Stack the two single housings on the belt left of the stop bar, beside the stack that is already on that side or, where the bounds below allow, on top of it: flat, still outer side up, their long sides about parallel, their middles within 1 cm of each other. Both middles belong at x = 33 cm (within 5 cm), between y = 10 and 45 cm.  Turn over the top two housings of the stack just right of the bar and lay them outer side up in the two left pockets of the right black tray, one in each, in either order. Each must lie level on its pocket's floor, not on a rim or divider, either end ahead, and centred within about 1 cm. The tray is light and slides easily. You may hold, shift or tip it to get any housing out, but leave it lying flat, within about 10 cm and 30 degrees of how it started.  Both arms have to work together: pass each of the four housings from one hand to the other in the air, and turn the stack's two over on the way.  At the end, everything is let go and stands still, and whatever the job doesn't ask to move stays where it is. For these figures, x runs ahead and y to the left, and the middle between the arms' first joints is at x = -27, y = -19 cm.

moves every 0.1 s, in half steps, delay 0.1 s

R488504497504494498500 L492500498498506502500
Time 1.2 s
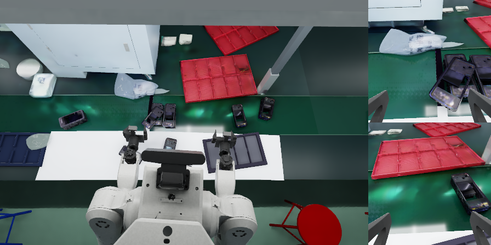C569 R560807356507535593600499492089e543797198 L432807364503535594600503496089e429797205

R474510494508488494500 L484494501498514504500
R459512490515480489500 L470492502497524510500
R451522485517476487500 L462492504495528514500
R447522483519474485500 L458492504495532516500
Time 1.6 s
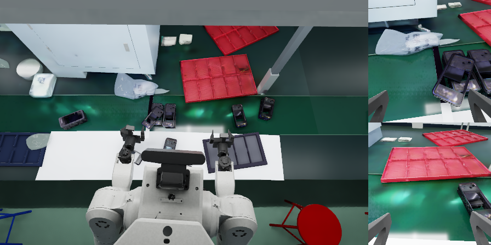C569 R554806356500526597600495502089e547796196 L429807364512537592599506485089e421796206

R445520485519472483500 L460492504495532516500
R465516490511482489500 L474494504497524512500
R467516490511484489500 L472494504497524512500
R455512489519478485500 L468494502495532512500
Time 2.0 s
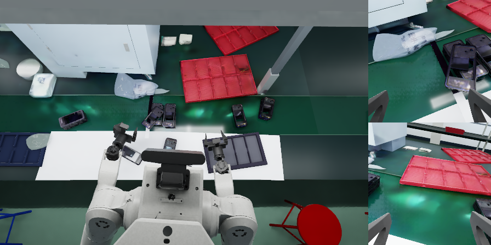C569 R545808355486515598597485517089e555794193 L421806365525542587593514466089e400792209

R439516486523470483500 L464496502493534514500
R465518490511482489500 L460492506497522514500
R467514492511484489500 L468492506497524512500
R453508493519478485500 L472494502495532512500
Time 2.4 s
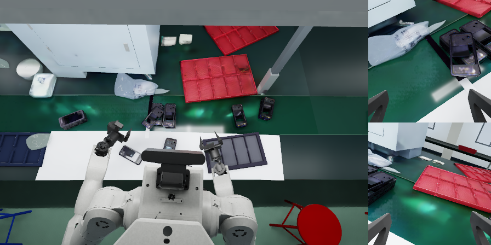C569 R536810352472506596592473528089e561793193 L414806365537549579584520449089e383785214

R439512490523470483500 L462494502493538516500
R445516491523472481500 L444490509495536520500
R447512491523472481500 L450490507493538518500
R443512491523472481500 L454492505493538516500
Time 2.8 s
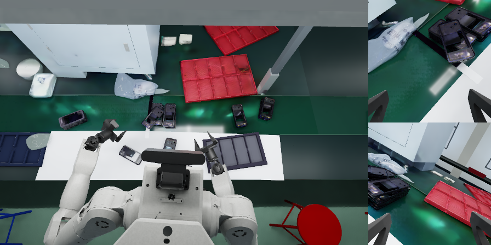C569 R525811350455495589582458539089e567793196 L408806364550557566567523429089e367776220

R443510491523472483500 L454490507495536516500
R443512491523472483500 L452490509495536516500
R443510491525472480500 L454490509495536516500
R446510493525472480500 L454490509495536516500
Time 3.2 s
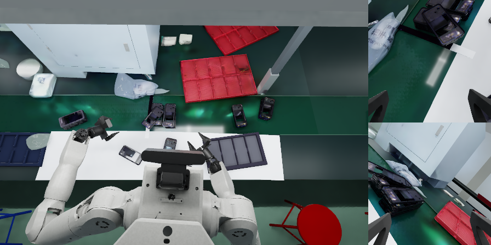C569 R513813348437489577566441546089e572795203 L399806364558565548544524414089e354764230

R446510493523472481500 L454488509495536516500
R446510493523474481500 L456490507493536516500
R445508491523474481500 L454490509493536516500
R443508491523474481500e537506558 L455488511495536516500
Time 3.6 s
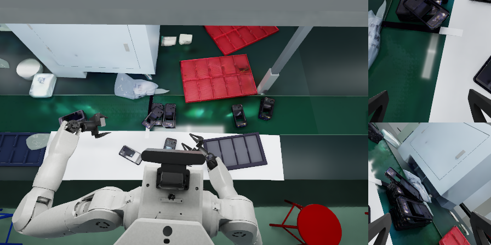C569 R502815346422488562548425546089e575797211 L390805363561574529518523404089e345753240

R446508493523472481500e546502565 L453484511497536516500
R451510493525472477500 L453484511495536516500
R458508500525476477500 L453486511495536516500
R448506493525474478500e534500568 L451482515497536516500
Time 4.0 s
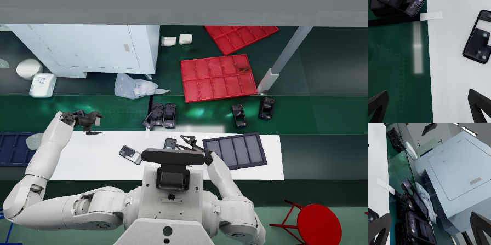C569 R492817344411493544527412539089e581798222 L381806363558581509491518402089e339744251

R439508486523472481500e543496576 L449478517497534516500
R451512493525474477500 L451480515497534516500
R464510506525478475500 L451482515497536516500
R452506499525476477500e529492580 L455484515497534516500e501488550
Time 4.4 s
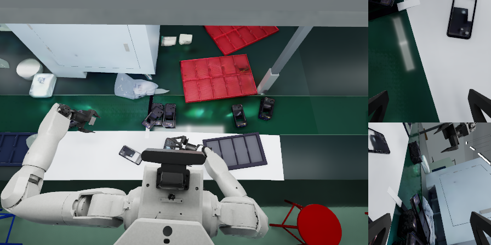C569 R481819342404501527507404528089e586798234 L373805363550586493468511406089e338740260

R441506487523474479500e533488586 L459486516497534514500e501486548
R447510491527472474500e529486588 L463484514497530512500e500482542
R460506508528476472500 L463482516499526512500e500480538
R457502511529478474500 L471480516501520510500
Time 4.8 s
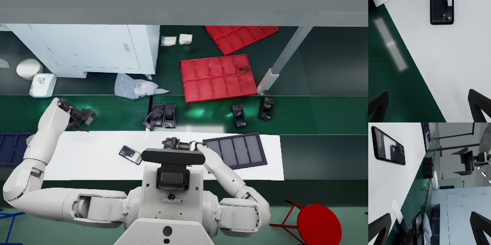C569 R469821338402514511487401512089e589797248 L367805363542589482451505413089e339739266

R450504497525478477500e505488578 L479482513502512506500
R441506485523476477500e507484584 L493488510e493476512
R447508489527476474500e505482584 L498496502e491470511
R456502507530480472500 L496492502
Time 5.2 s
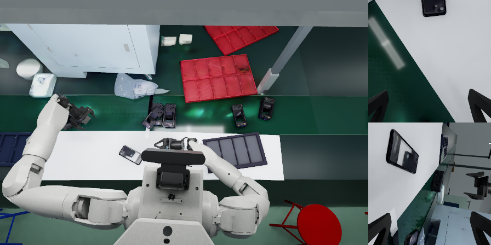C569 R459824335404530499471405493089e589795261 L364805364537590478445503417089e338736270

R457496511529482474500 L495482510
R448498497527480476500e483484577 L498488508
R441502483525478477500e483480583 L502496502e494480506
R447506491528478472500e479478583 Le494476506
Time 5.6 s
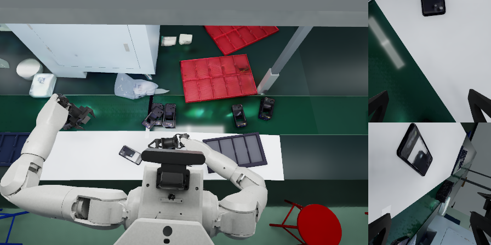C569 R451825336412547495456415472089e587793274 L364804365537591479444503417089e338734270

R452500509530480472500 L496490504
R448492509529480476500 L496488508
R446500495527480476500e461476578
R445506485525480477500e461470584 L502508494
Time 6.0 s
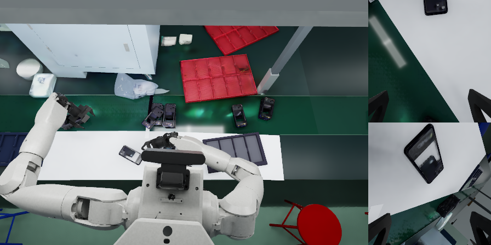C569 R443826336423564496446432450089e581789288 L363802366537591480445504417089e337731271

R449510491526478472500e455466587 L502508494
R450502509530480472500 Le496482506
R446496509531480476500 Le496480506
R446504493527480476500e434462576 L496492504
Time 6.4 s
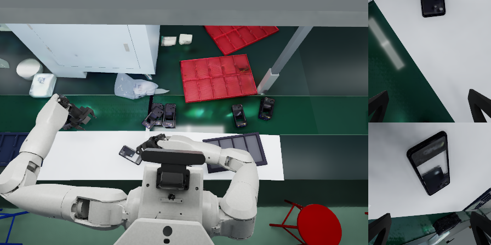C569 R434829335437578500442454433089e572784302 L364804364537590478444503417089e337730271

R447516481523480475500e431452582 L498490506
R449518491526478470500e423450579 L500504498
R449506515532480472500e416456567 L502508496
R457492511519488487500 L502506496
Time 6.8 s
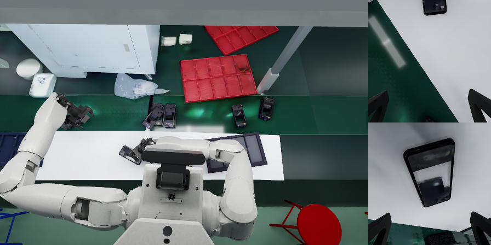C569 R427834331453588506445476420089e561778313 L363802366536591480444504417089e336729271

R466500496513488489500
R482522493513490485500e457480523
R486524495511490485500e461478524 Le498488506
R478506499510492491500 Le498486506
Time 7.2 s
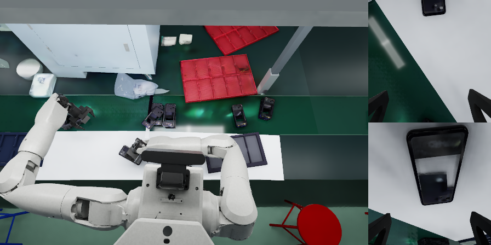C569 R422836331461591512449490414089e551774319 L363803365537591479444503417089e336729271

R479500511512494491500 L496494504
R488510505511494489500 L498492506
R494518494506494494500
R494518494 L502506496
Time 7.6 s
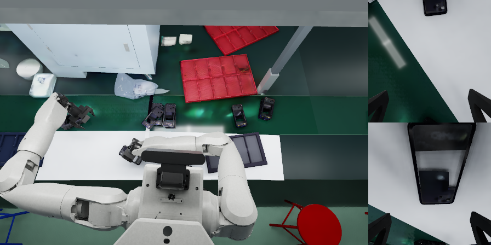C569 R418836332465592517452498412089e545772321 L363802366537591480444504417089e336727272

R496518500502498498500 L500506496
R498516500e490496503
R498512496
R496504496
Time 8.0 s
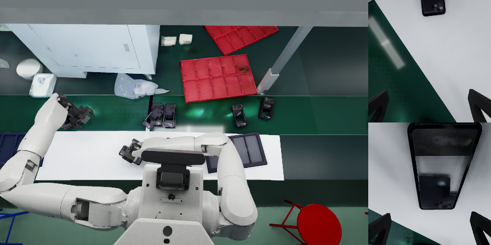C569 R418839332466592518453500412089e544772321 L363803365536591479444503417089e336727272

hold
hold
hold
hold
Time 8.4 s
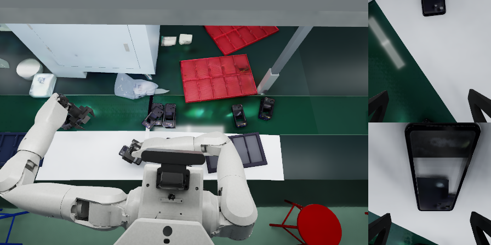C569 R418840332466592518453500412089e544772322 L363803365537591479444503417089e336727272

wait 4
R498520492
R495536488498500498500
R495534488
R495530486
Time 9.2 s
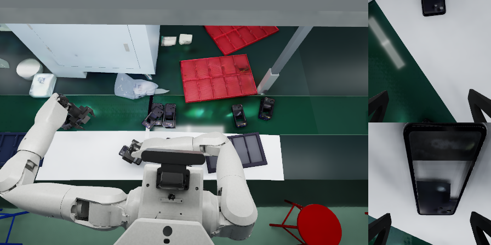C569 R417843332467593518453500412089e543772321 L363803365537591479444503417089e336727272

R495528488e493524476
R497528490e494526474
R499528486
R501524488498502498500
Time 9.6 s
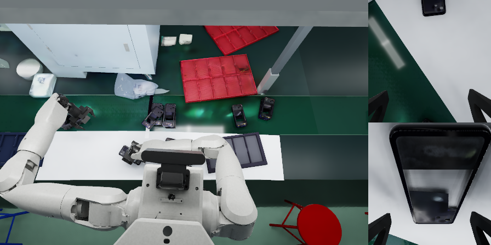C569 R416847331466593518453500412089e541775318 L363803365537591479444503417089e336727272

R500518496
R498516494
R498516496
R500516496e499518482
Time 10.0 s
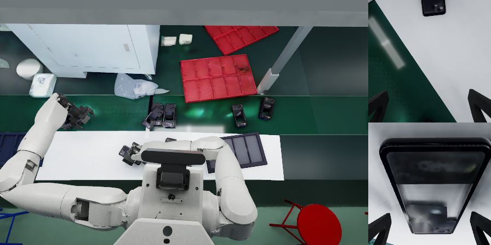C569 R416851330468593518453500412089e540777317 L363803365537591479444503417089e336727272

R502512494e501518482
R501510488
R503506490
R502502496
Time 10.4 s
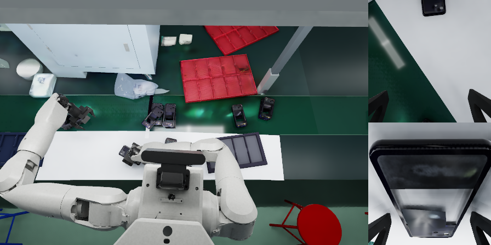C569 R416852330467593518453500412089e540779315 L363803365537591479444503417089e336727272

R502502498
R502502498
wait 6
R500500500500500500475
R500500500500500500475
R500500500500500500487
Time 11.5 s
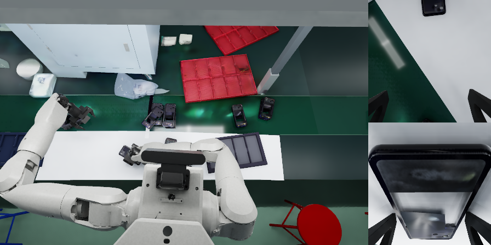C569 R416853330467593518453500412075e540779315 L363803365537591479444503417089e336727272

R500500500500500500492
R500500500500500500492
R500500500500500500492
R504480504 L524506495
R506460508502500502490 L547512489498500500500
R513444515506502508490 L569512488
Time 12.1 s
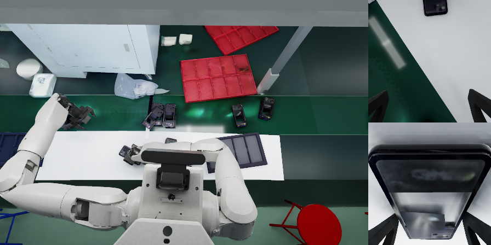C569 R416851329467593517453499412072e541778315 L366803365537591480445504417089e336727272

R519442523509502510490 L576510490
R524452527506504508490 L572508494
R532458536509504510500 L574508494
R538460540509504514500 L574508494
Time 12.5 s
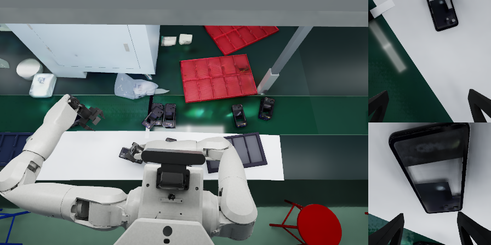C569 R420841332462590521451500413060e548777316 L379804364537591479445503417089e337729272

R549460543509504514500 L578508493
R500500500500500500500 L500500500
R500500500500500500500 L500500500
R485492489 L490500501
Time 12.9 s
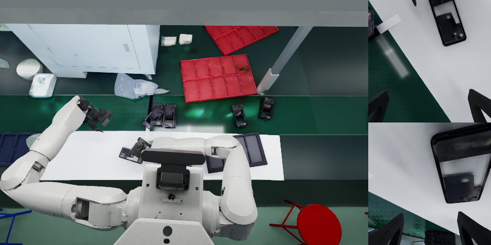C569 R426837338459588525449501414060e557775318 L388806362538590478444503417089e338732273

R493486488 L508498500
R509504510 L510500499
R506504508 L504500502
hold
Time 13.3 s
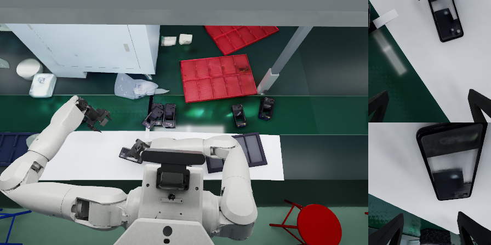C569 R424836336457587523451499413061e555775318 L387805362536591478444502417089e337731273

hold
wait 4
R494512492498494496529
R487522483498486492529
R483528479497482488517
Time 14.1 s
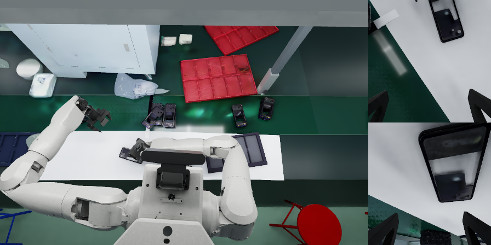C569 R424838335458588523452500412080e554775318 L387805362536591478444502417089e338732273

R479516483497484490500
R479510489498486494500
R488504499500492496500
R494506498500492496500
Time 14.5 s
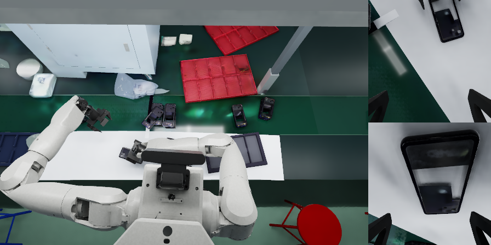C569 R420842331461591516461500408088e549773320 L387805362536591478444502417089e338732273

R494510492498492496500
R494512494498492494500
R490506495500492496500
R488504493500492496500
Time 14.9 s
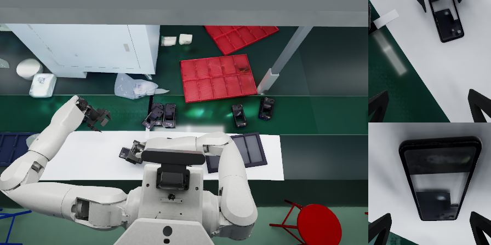C569 R420844331463592514466500406088e547772322 L387805362536591478444502417089e338732273

R492506492498492496500
R496504496
hold
hold
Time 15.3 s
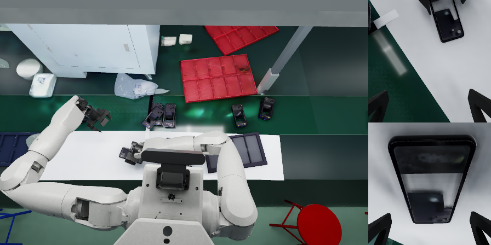C569 R419845329464593511470499405088e544771323 L387805362536591478444502417089e338732273

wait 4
R496512498
R492522496
R492526492
R491520490
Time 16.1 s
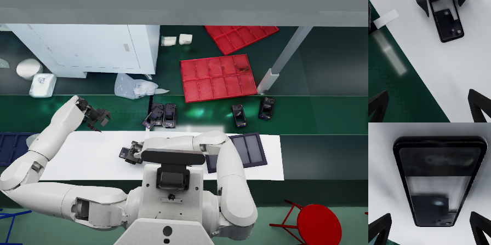C569 R418847330465593512470501405088e543771323 L387805362536591478444502417089e338732273

R491516488e495520482
R495516490e497522480
R497520488
R502522492
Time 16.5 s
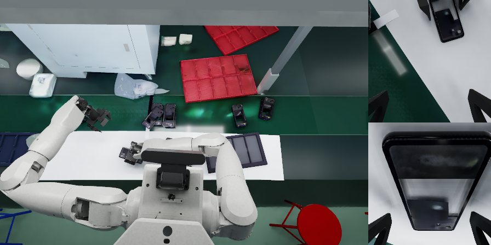C569 R417850330464593512470501405088e542773321 L387805362536591478444502417089e338732273

R500518496
R498508496
R496502492e501512488
R498502492e501512488
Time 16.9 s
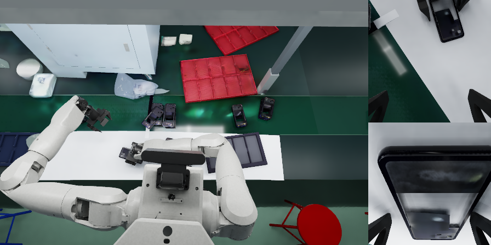C569 R417852330465593512470501405088e542774320 L387805362536591478444502417089e338732273

R499506490
R500504492
R502504494
R500502496
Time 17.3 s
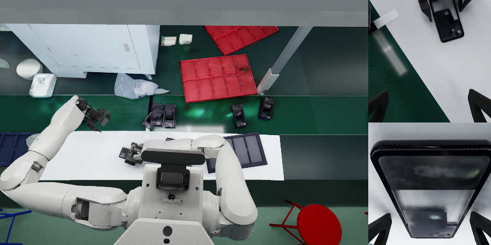C569 R417852329464593512470501405088e541775319 L387805362536591478444502417089e338732273

R500502496
hold
hold
hold
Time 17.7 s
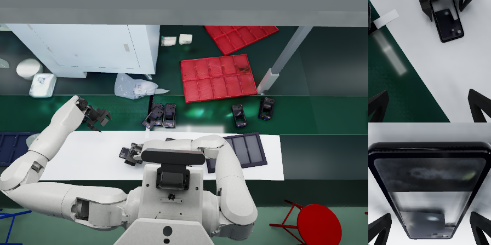C569 R417853329464593512470500405088e541775318 L387805362536591478444502417089e338732273

hold
R502506498
R502512498
R502510498
R500500500
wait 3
R500500500500500500475
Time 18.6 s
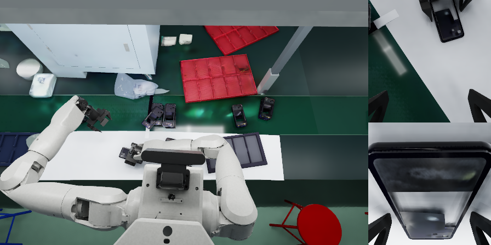C569 R416853329464593511470500405088e541775318 L387805362536591478444502417089e338732273

R500500500500500500475
R500500500500500500486
R500500500500500500492
R500500500500500500492
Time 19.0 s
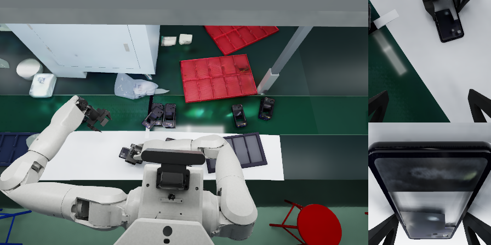C569 R416853329464593511470500405072e542775318 L387805362536591478444502417089e338732273

R500500498500500500492
R500500498
R498500498
R498500498
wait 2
R504484500500502502490 L522500499
R508466498 L542500500
R514448507502506508490 L568502498
R518440525505508512490 L580504495
R522448529505508510490 L572504496
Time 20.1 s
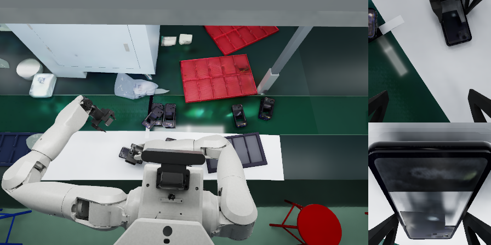C569 R418846329462591513468500405072e545775318 L395805363536591479445502416089e339734274

R534458534507510510490 L570506496
R540458540509512514490 L574506496
R547458547507512516490 L578506495502500500500
R553460555509514515490 L580506493
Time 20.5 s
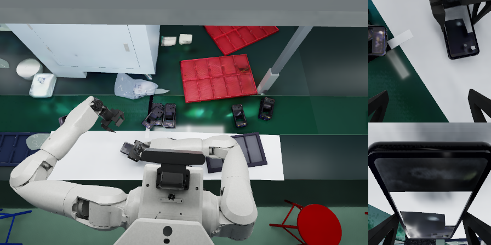C569 R423838333455587518461499408072e555775318 L408806362536591479445502416089e342740277

R555456557509516515490 L574508492
R545462543509512514490 L558506493
R536468540509510512490 L546510495
R530472536509508510490 L536514496
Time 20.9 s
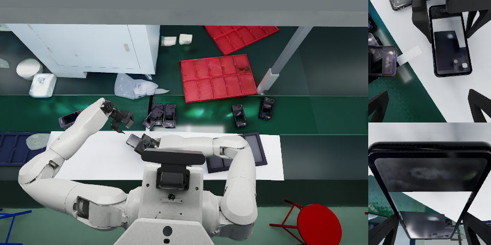C569 R433831342449582527453500412072e568773317 L421807361537591479445503416089e345746280

R526472531507508510490 L530516496e507506514
R520474527506506508490 L524512497e505500512
R519480523504506506490 L512510499
R517482519504506506490 L504510502
